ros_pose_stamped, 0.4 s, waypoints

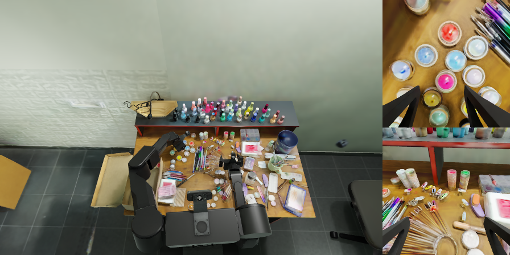R 447 -225 124, 93 1 -37, 1 -100 -1, 99. L 575 84 57, 15 -24 -96, -86 -51 -1, 59. Camera -109 28 1403, 52 -2 -85, -6 -100 -2
right_pose: {position: {x: 0.4468, y: -0.2251, z: 0.1241}, orientation: {x: -0.826, y: -0.002, z: -0.563, w: 0.005}}
right_gripper: {position: 0.0992}
left_pose: {position: {x: 0.5749, y: 0.0837, z: 0.0566}, orientation: {x: 0.859, y: -0.491, z: 0.126, w: 0.068}}
left_gripper: {position: 0.0594}

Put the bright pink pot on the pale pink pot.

left_pose: {position: {x: 0.5712, y: 0.0806, z: 0.0448}, orientation: {x: 0.861, y: -0.490, z: 0.118, w: 0.067}}
left_gripper: {position: 0.0599}
